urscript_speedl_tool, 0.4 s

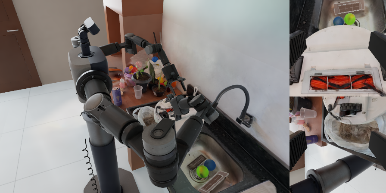R 136 634 810, -18 68 71, 34 72 -60, 73. L 227 661 1004, 40 67 -62, -89 14 -43, 73. Camera 902, 0 56 83, 100 0 0

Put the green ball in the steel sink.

speedl(in_tool([0.000, 0.000, 0.000, 0.00, 0.00, 0.00]), a=5) # right
rq_move(0) # right
speedl(in_tool([-0.418, -0.335, -0.281, 0.46, -0.47, -1.02]), a=5) # left
rq_move(0) # left
